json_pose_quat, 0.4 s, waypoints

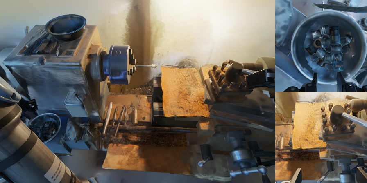R 383 -315 435, 50 -2 -87, -3 -100 0, 88. L 502 600 20, 7 -7 -100, -59 81 -10, 35. Camera 89 -4 758, 63 5 -77, 6 -100 -2
{"right": {"position": [0.383, -0.315, 0.435], "rotation": [0.005, 0.966, -0.015, 0.257], "gripper": 0.088}, "left": {"position": [0.502, 0.600, 0.020], "rotation": [0.021, -0.309, 0.950, -0.044], "gripper": 0.035}}

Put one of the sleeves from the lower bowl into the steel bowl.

{"left": {"position": [0.459, 0.596, -0.054], "rotation": [0.140, -0.313, 0.939, 0.015], "gripper": 0.036}}
